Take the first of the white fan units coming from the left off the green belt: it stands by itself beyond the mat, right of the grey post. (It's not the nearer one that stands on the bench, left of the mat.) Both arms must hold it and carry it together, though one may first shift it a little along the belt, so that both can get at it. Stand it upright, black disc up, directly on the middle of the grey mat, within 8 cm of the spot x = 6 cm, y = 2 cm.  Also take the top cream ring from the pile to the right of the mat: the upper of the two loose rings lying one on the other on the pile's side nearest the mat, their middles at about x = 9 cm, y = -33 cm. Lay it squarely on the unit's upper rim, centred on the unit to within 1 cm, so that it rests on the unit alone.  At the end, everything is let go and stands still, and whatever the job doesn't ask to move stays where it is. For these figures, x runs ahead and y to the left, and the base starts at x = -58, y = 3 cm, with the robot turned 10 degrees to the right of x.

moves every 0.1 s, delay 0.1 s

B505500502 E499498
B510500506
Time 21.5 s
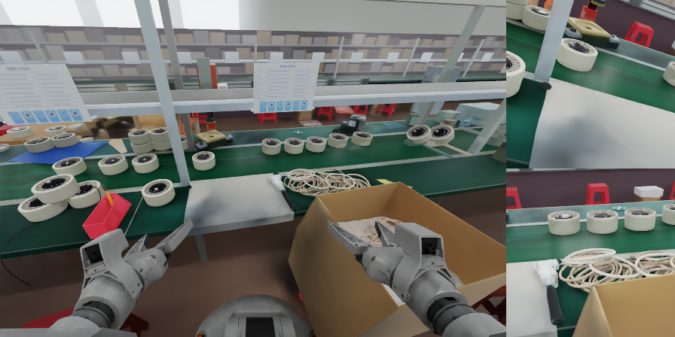C533 R571600338496534594600503503119e554561174 L444606336499536593594469514119e461563173 E500533

B515500509
B519500511
B521500512
B521499511
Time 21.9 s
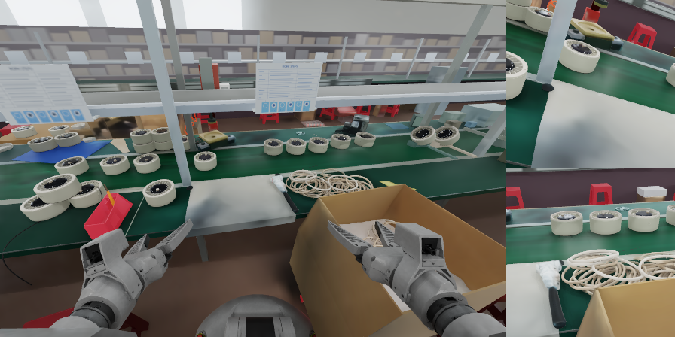C534 R568598336496534594600503504119e552559172 L441604333498536593594469514119e460561170 E500533

B522499511
B522499511
B522500511
B522500512
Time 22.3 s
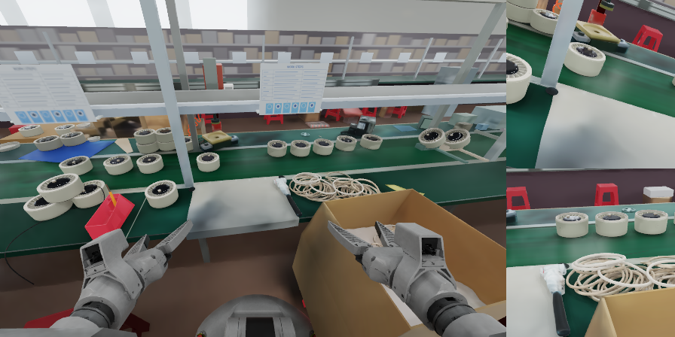C532 R568599339497534594600503502119e550561175 L441605337499536593594469513119e457562174 E500533

B522500512
B522500512
B522500511
B522500511
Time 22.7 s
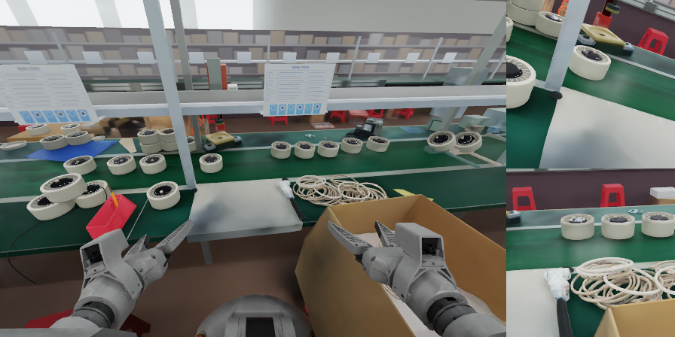C533 R569599339497534594600503502119e551561175 L442605338499536593594469513119e458562175 E500533

B522500511
B522500511
B522501511
B522501512
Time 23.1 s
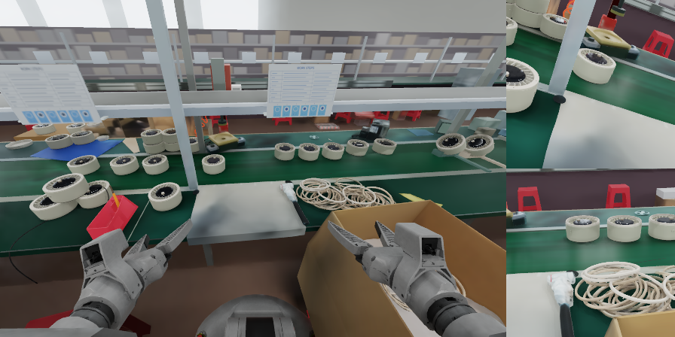C534 R569602343496534594600503503119e552564178 L442608340498536593594469514119e460565177 E500533

B522501512
B522501512
B522501512
B522501511
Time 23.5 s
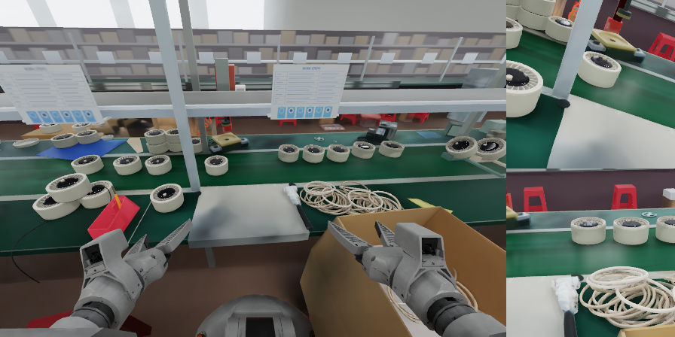C533 R569600337496534594600503503119e552561172 L442605334498536593594469514119e460562171 E500533

B522501511
B522501511
B522501512
B522502512
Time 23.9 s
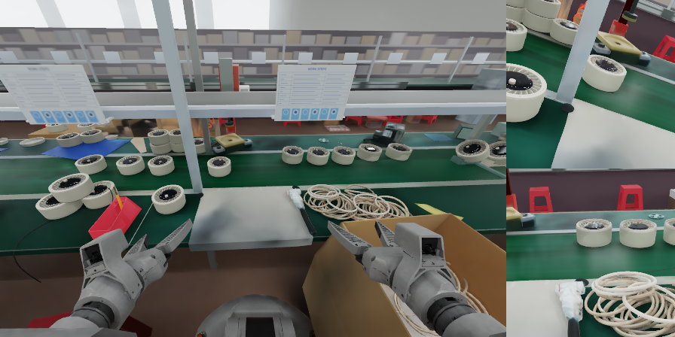C533 R570598339498534594600503501119e550559175 L443604339500536593594469512119e457561176 E500533

B522502512
B522501511
B523501511
B523501511
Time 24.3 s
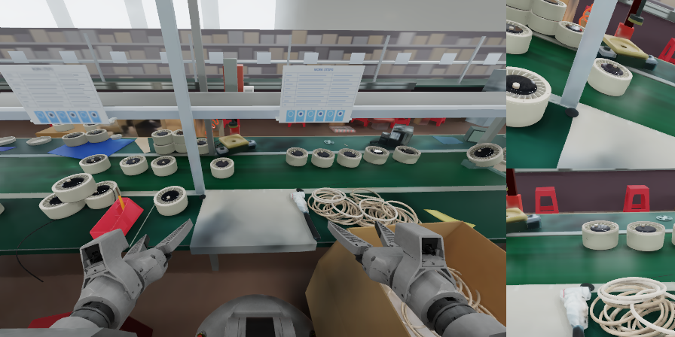C533 R566602341497534594600503502119e549563177 L440608339499536593594469513119e456564176 E500533

B523501511
B523501512
B522501512
B522501512
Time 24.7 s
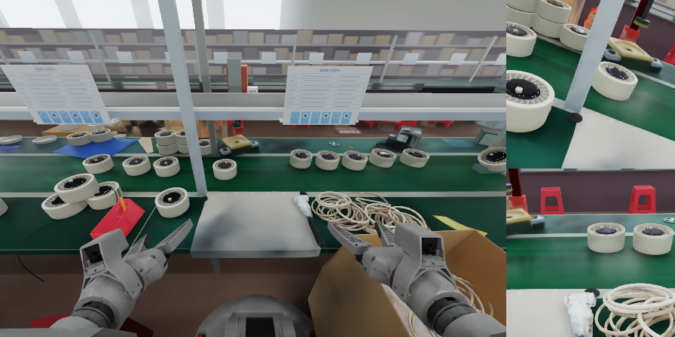C533 R568598336496534594600503503119e551559172 L441603334498536593594469514119e458560171 E500533

B522501511
B522501511
B522501511
B522501511
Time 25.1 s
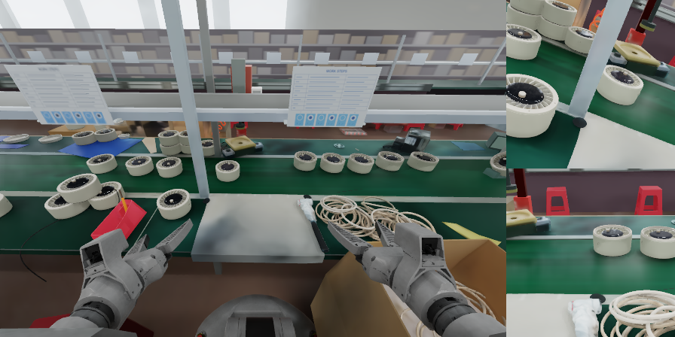C533 R569601338498534594600503501119e548562175 L442607339500536593594469512119e455563176 E500533

B522501512
B522501512
B523501512
B523501511
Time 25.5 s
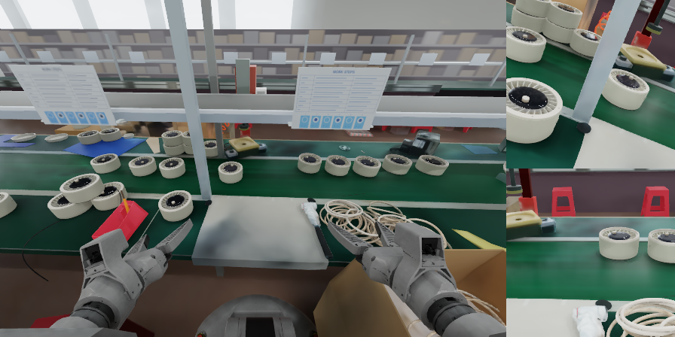C533 R568600338496534594600503503119e551561174 L441605336498536593594469514119e459562173 E500533

B523501511
B523501511
B522501511
B522501512
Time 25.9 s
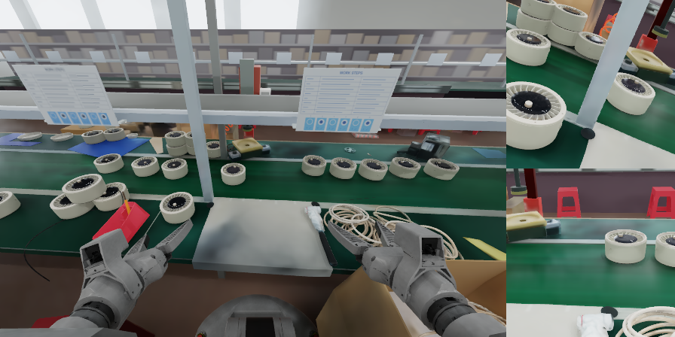C533 R569601342496534594600503503119e553562177 L442607339498536593594469514119e461563176 E500533

B522501512
B522501512
B522501511
B523501511
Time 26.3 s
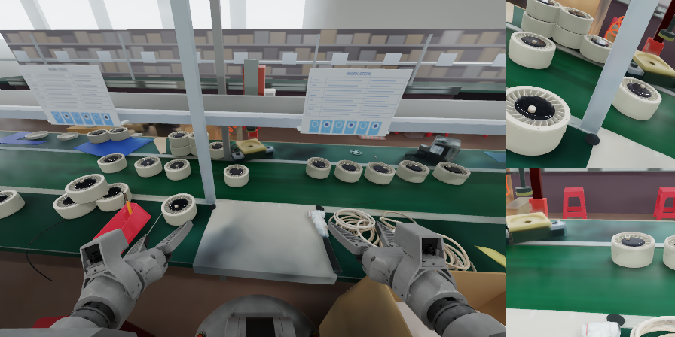C533 R569601338497534594600503502119e551562174 L443607337499536593594469513119e459564174 E500533

B523501511
B523501511
B523501512
B522501512
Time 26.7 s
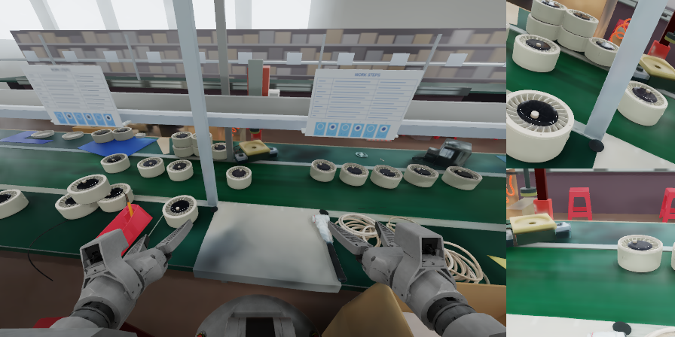C533 R571599339497534594600503502119e553560174 L444604337499536593594469513119e461561174 E500533

B522501512
B522500511
B522500511
B522500511
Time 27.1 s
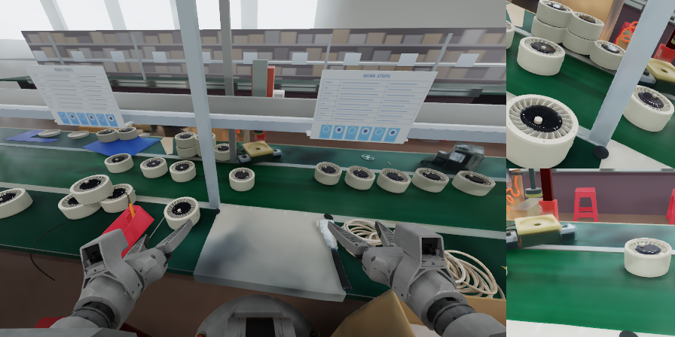C533 R570602339496534594600503503119e554563175 L443607336498536593594469514119e461564173 E500533

B523501512
B523501512
B523501512
B523501511
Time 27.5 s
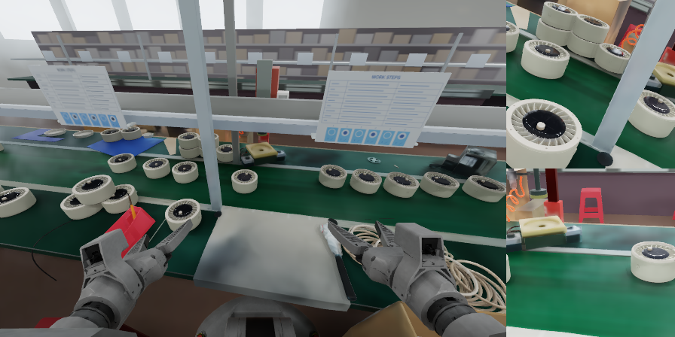C533 R569602338496534594600503503119e552563174 L442608336498536593594469514119e460565173 E500533

B522501511
B522501511
B522501511
B522500512
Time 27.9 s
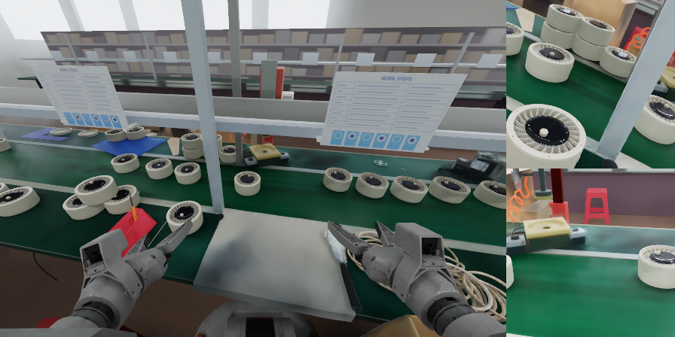C533 R569599342496534594600503503119e552560178 L442605340499536593594469514119e459562177 E500533

B522500512
B523500512
B523500511
B523501511
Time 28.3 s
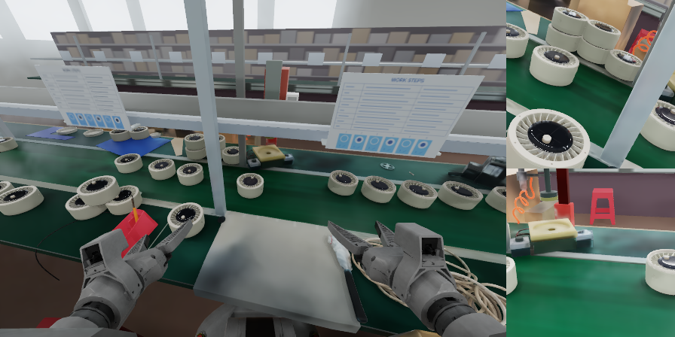C533 R570602340497534594600503503119e553563176 L443608338499536593594469513119e460565175 E500533

B523501511
B522501511
B522501512
B522500512
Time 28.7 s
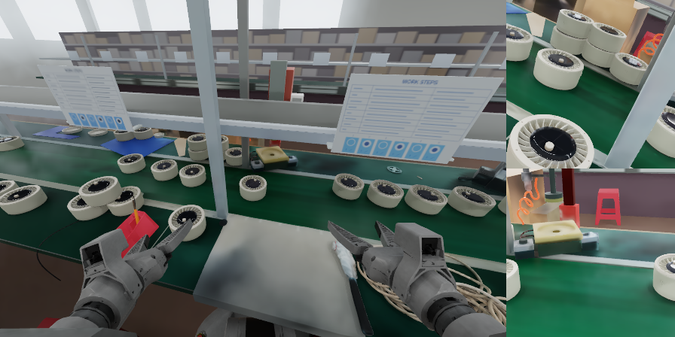C532 R569600340498534594600503501119e550561176 L442606340500536593594469512119e457562177 E500533

B522500512
B523500511
B523500511
B523501511
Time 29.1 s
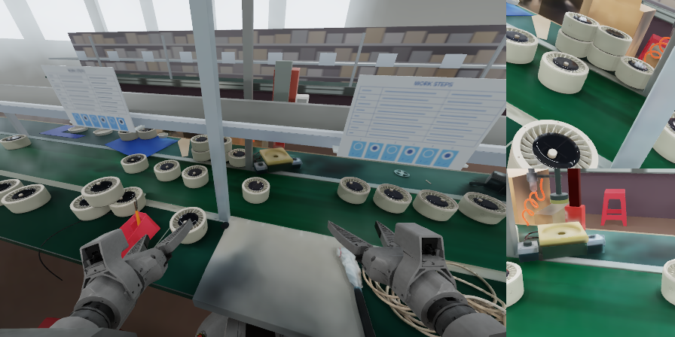C532 R570599340495534594600503504119e554560176 L443605337498536593594469515119e461562174 E500533

B523501511
B522501512
B522500512
B522500511
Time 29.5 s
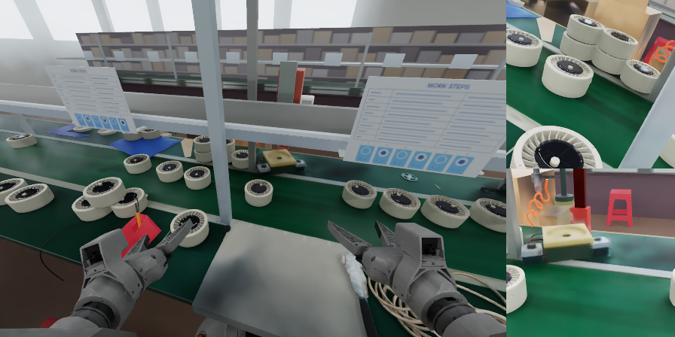C533 R569601340497534594600503502119e551562176 L442606338499536593594469513119e459563175 E500533

B517500508
B513500504
B508501502
B505501501
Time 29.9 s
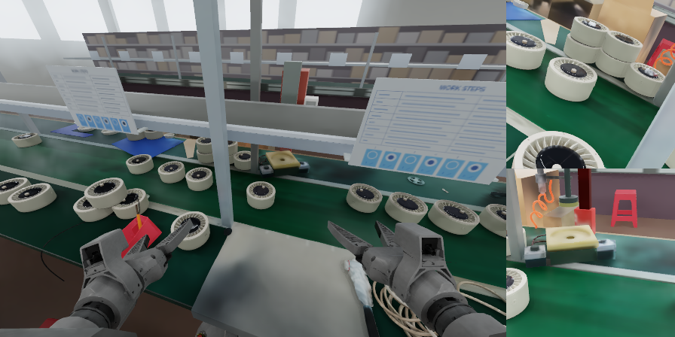C533 R569602338497534594600503502119e550563174 L442607337499536593594469513119e457564174 E500533

hold
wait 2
R499502504 L504502502500501502487
R499504507500499500500 L508503504499502504487
R498508514499498500500 L514507508498503509482e466511505
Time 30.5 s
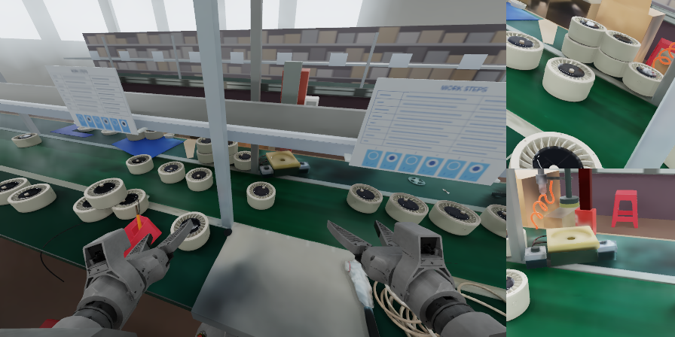C533 R571605334497534594600503503119e553569171 L446611332499537593595471512105e457569169 E500533

R496510520498497500500 L521508512498504512488e458518510
R494511525498496500500 L528509515498506515481
R493512528499496500500 L530510517497507516487
R495507520 L520507513498505511495
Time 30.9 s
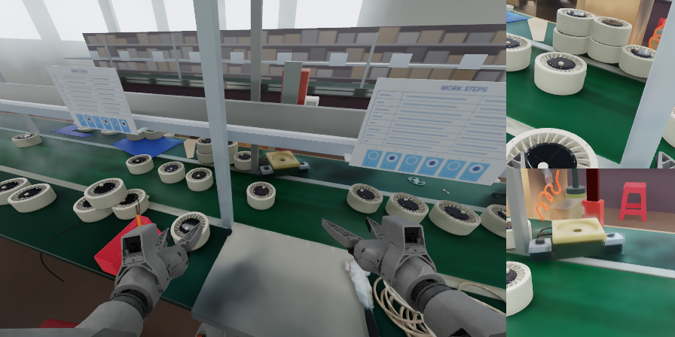C533 R569610343493537593600503507119e557581179 L456615337498541591599491506078e446576175 E500533

R495507520500497500500 L519506513498504511488
R494512524498496500500 L525511515497505515488
R496508520499497500500 L518507513498504511494
R496506521499497500500 L517506514499504511488
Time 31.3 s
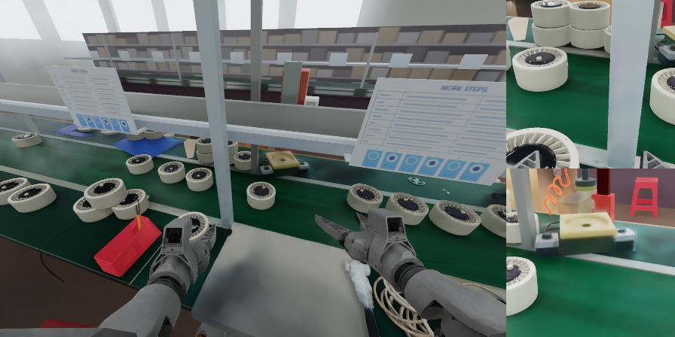C533 R567614350489538592599503511119e560591189 L465619342497543590600506500065e441588187 E500533

R495512524498496500500 L523509516498505515488
R496508519 L517506513498504512494
R496507520500497500500 L516505515499504512487
R495512524499497501500 L523509517498505515487
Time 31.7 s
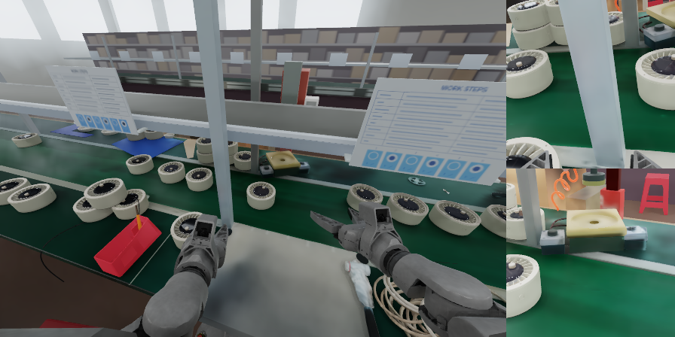C533 R566618358485539591599503515119e563597199 L474622346496546589597523493044e439598201 E500533

R496509519 L516506515498504512495
R495507520499497500500e512511524 L514503516499503512488
R493511524498496500500e515513530 L521507517498505515488e514516547
R497508519499497499500 L515505515499504511494
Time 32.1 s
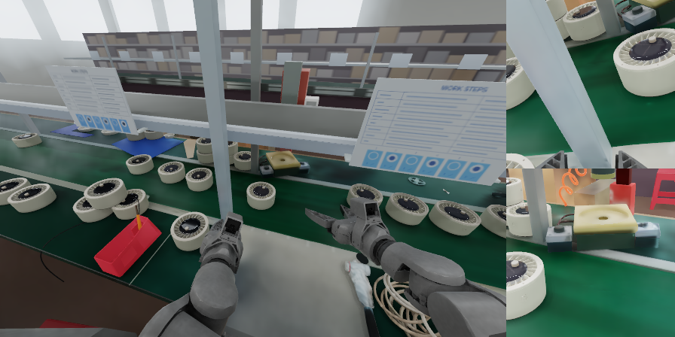C533 R564623367481541589598505518119e566602208 L484627351493548587590541484025e442605218 E500533

R496509521499497500500 L516506517499503511500
R493513527498496500500 L521510520497505516500
R495508520499497500500 L511504518499503511500
R495507521499497500500 L508505520499503510500
